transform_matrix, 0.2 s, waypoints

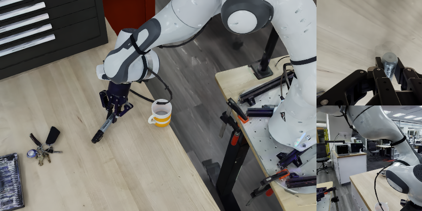R 583 -250 29, 36 28 -89, -63 78 0, 21. Camera 669 538 1207, -18 -55 -82, -95 32 0
matrix: -0.695 -0.625 0.355 0.583 -0.557 0.780 0.284 -0.250 -0.455 0.000 -0.890 0.029; gripper: 0.021

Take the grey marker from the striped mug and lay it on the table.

matrix: -0.691 -0.630 0.354 0.590 -0.558 0.776 0.293 -0.250 -0.460 0.005 -0.888 0.018; gripper: 0.000
